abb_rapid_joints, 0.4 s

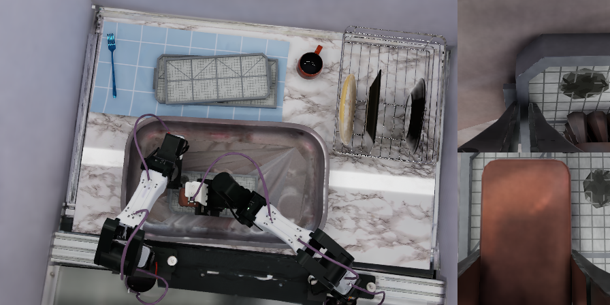R joints 59 114 68 5 -27 -22, 199 155 51, -5 82 -57, 100 6 -1, 52. L joints -14 92 53 -46 0 -15, 236 247 28, 8 0 -100, 5 -100 1, 7. Camera 148 55 1505, 14 2 -99, 13 -99 0
T_ROB_R: MoveAbsJ [58.7,114.0,68.5,4.9,-27.3,-22.5], vmax, fine, tool0;
T_ROB_R: g_MoveTo 52.1;
T_ROB_L: MoveAbsJ [-13.5,92.2,53.1,-46.1,0.0,-15.2], vmax, fine, tool0;
T_ROB_L: g_MoveTo 6.7;

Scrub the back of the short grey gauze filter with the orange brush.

T_ROB_R: MoveAbsJ [58.6,113.1,65.8,5.4,-27.6,-22.7], vmax, fine, tool0;
T_ROB_R: g_MoveTo 12.1;
T_ROB_L: MoveAbsJ [-13.1,93.0,51.8,-44.3,0.4,-14.9], vmax, fine, tool0;
T_ROB_L: g_MoveTo 0.0;
